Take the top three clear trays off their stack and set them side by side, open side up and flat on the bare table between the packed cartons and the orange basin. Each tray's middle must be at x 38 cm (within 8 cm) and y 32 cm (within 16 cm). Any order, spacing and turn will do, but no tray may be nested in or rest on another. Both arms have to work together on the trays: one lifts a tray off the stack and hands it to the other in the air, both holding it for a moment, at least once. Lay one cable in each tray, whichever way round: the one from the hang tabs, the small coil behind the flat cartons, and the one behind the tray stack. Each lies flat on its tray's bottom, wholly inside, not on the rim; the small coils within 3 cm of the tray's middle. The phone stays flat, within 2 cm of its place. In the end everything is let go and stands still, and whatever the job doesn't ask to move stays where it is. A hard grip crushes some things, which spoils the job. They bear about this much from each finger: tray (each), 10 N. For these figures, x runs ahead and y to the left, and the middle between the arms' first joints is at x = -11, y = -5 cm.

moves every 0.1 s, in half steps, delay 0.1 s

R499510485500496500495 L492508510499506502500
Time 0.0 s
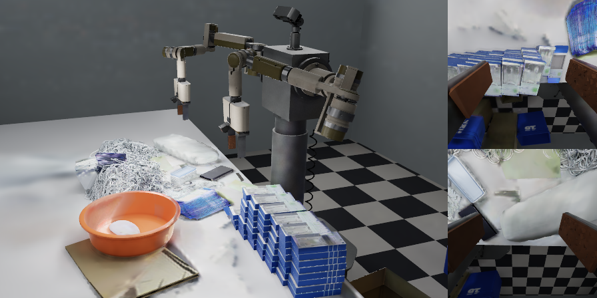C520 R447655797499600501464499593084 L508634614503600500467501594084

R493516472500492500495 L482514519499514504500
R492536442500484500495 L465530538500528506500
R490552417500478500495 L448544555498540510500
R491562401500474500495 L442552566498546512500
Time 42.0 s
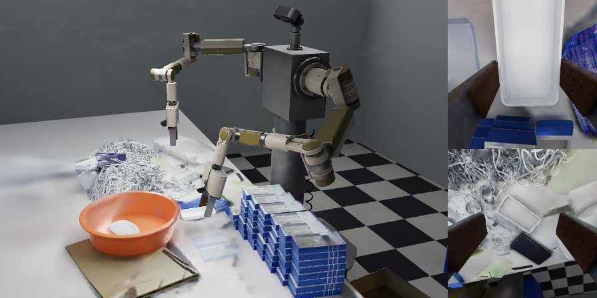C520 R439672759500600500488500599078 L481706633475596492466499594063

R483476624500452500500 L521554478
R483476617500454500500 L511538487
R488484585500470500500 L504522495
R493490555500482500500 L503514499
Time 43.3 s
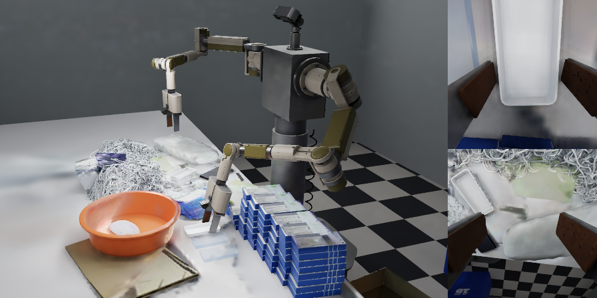C520 R436667785500600500452500588078 L483715630475596491465500594074

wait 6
L499490502
L499482502
L492462510
L487442519
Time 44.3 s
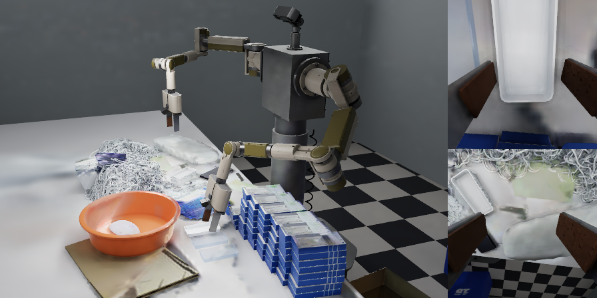C520 R436667785500600500452500588078 L483712630476597491466500594074

L473428539500500500495
L462422556499500502495
L454438579499500502492
L451460593499500502494
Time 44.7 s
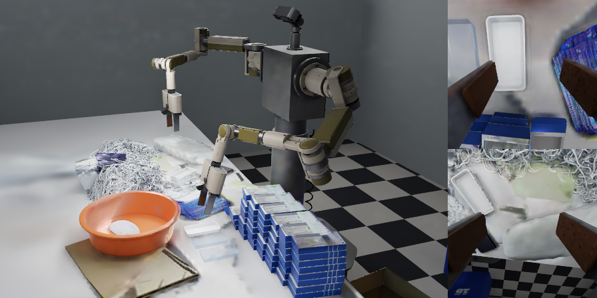C520 R436667785500600500452500588078 L476697641475596490465500594067

L449482611
L448496619501502503500
L448502624501502504500
L450502624
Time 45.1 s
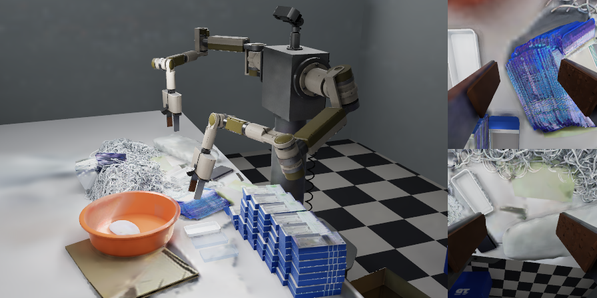C520 R436667785500600500452500588078 L465695664473596490465500594066

L452502625
L450502624499500502500
L450504624
L450504624
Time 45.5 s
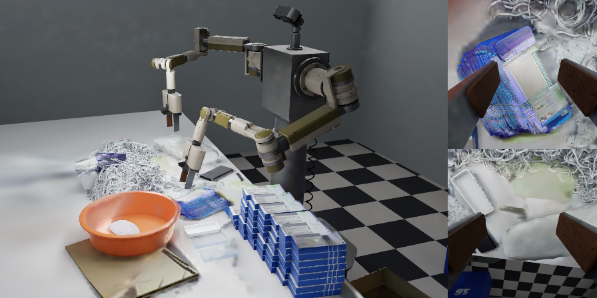C520 R436667785500600500452500588078 L455696689473596490465500593066

L453508617499500502500
L457514612
L468528586
L479536563
